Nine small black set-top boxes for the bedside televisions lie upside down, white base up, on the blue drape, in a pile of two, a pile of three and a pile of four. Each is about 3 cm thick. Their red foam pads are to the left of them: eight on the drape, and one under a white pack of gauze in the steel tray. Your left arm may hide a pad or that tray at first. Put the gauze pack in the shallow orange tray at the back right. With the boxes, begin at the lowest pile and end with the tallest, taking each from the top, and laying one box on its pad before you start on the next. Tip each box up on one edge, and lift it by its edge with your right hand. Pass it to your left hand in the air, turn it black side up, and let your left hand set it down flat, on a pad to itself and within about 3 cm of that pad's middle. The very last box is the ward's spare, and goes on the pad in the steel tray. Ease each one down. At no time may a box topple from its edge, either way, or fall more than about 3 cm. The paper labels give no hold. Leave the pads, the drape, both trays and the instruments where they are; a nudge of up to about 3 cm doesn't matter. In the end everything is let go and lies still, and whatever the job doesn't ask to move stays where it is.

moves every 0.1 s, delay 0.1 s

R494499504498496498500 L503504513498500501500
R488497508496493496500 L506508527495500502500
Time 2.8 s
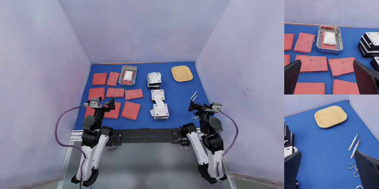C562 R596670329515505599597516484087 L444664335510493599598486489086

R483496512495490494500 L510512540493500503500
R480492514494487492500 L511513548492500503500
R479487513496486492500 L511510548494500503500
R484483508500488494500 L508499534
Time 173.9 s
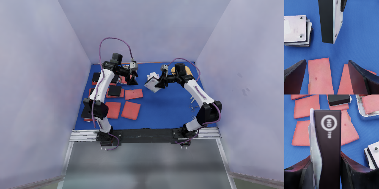C562 R525679368405530506512520597032 L496667371588547503504498400072

R484499486517488507490 L500504476500499506500
R487497491513492506490 L499504485501498505500
R489495494510494505490 L499502491502497504500
R490495495507496505490 L500501495502497503500
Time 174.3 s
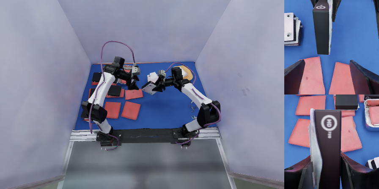C562 R520683364403526499502508600032 L497670364586550499501496400074

R491496495505496504490 L500500496502497503500
R492496495504497503490 L500499497502497503500
R492496495503497503490 L500499496503497503500
R492499495502498503490 L500499496503497502500
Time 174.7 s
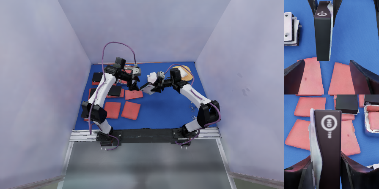C562 R518684364403524498499502600032 L499671363586551499501496400074

R493500495 L500499496503497502500
R496498497 L499496497503497502500
R498495498 L498495498503497502500
R499495499 L497495498503497502500
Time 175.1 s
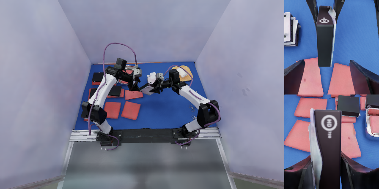C562 R516685363403523497497499600032 L500672362586551499501496400074

R500496499 L496495498503497502500
R500497498 L496495498502497502500
R500497498 L496495498502497502500
R500497498 L497495498502498502500
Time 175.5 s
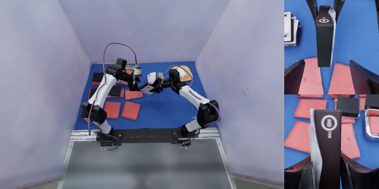C562 R516685363403522497497500600032 L499672363586552500502497400074

R500497498 L498497498
R500497499
R500498499 L499502500
L500502501
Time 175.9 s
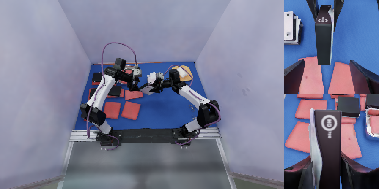C562 R516685363402522497497501600032 L499670362585553503504499400074

L500502500
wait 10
R492493500503500502490 L505503501502500502500
R483486501505500503490 L509506501504500504500
R476479501507500506490 L513507502506500506493
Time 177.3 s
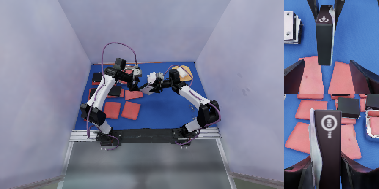C562 R515684362402521496496500600032 L499670362584554503504499400074

R473475503508501507490 L515506505509499507493
R479477507507504506490 L512503508509498506479
R486481509505505505490 L508501510508497505484
R492487511503506503490 L503500510506497503473
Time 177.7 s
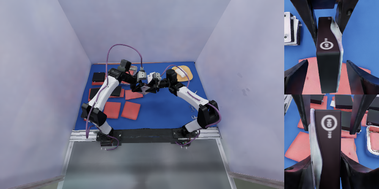C562 R507678359401515493492494599032 L504673360581559503501504400058

R496491512502506502490 L501499509505497502483
R498494511502505501490 L501498508504498501472
R498495509502505501490 L502497508504498500483
R499495507501504501514 L502497508504498500484
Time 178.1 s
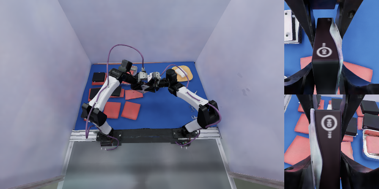C562 R506676360401513495494492599032 L504673361580560505502505400032

R499495507501503501500 L502497508504498500485
R500494506501503501519 L502497507504499500485
R501495506501503500508 L502497503
R511487505500503500522 L493498500
